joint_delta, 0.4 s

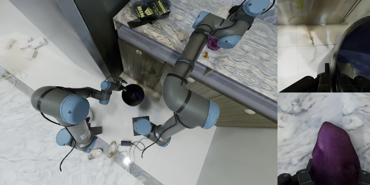R joints -127 -113 -57 -71 91 -1, 535 -839 890, 38 -28 -88, -59 -81 -1, 58. L joints -115 -120 -129 3 71 12, 395 -156 433, 20 -46 -87, -69 -69 21, 8. Camera 26 -224 1426, 29 -6 -95, -12 -99 3

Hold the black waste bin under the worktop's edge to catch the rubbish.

R503498504495489517461 L495505505494501495492
